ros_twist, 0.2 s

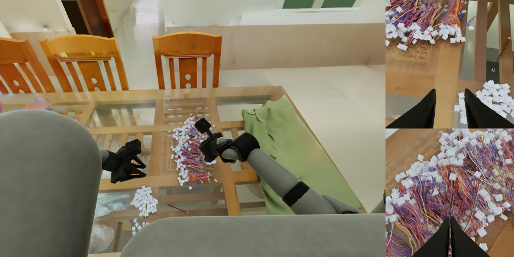R 518 17 64, 51 47 -72, 68 -73 1, 2. L 402 223 95, 13 -70 -71, -98 -18 -1, 31. Base. Camera 63 58 654, 69 -1 -73, -2 -100 0

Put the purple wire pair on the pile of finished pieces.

right_twist: {linear: {x: 0.062, y: 0.023, z: -0.018}, angular: {x: -0.02, y: 0.00, z: 0.03}}
right_gripper: {position: 0.000}
left_twist: {linear: {x: 0.000, y: 0.000, z: 0.000}, angular: {x: 0.00, y: 0.00, z: 0.00}}
left_gripper: {position: 0.032}
cmd_vel: {linear: {x: 0.000, y: 0.000}, angular: {z: 0.00}}
